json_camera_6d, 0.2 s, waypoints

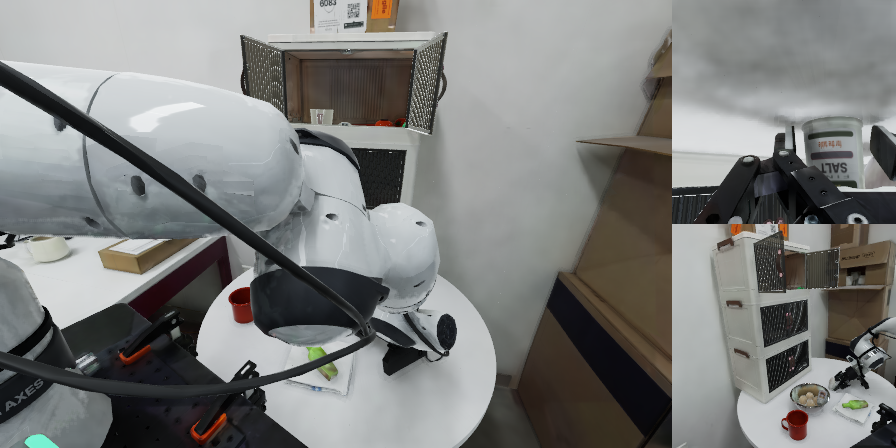R 83 309 836, -40 26 88, -88 16 -45, 59. Camera 625, 2 -92 -39
{"arm": {"position": [0.083, 0.309, 0.836], "rotation": [0.264, 0.950, -0.164, -0.876, 0.165, -0.454], "gripper": 0.059}}

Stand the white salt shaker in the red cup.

{"arm": {"position": [0.092, 0.301, 0.816], "rotation": [0.265, 0.948, -0.174, -0.877, 0.162, -0.452], "gripper": 0.058}}
